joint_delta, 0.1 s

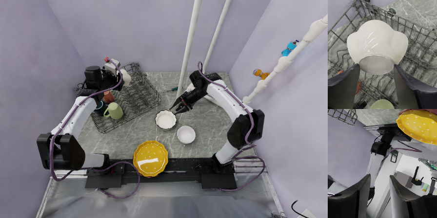R joints 20 97 88 -73 -44 64, 242 -64 238, -15 68 -71, -69 -59 -42, 29. L joints -3 80 65 -8 17 15, 430 241 258, 87 -34 -37, -41 -90 -13, 52. Camera -123 6 855, 52 -2 -86, -1 -100 2

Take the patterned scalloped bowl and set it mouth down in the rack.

R515493448565634449500 L553609666296420734459
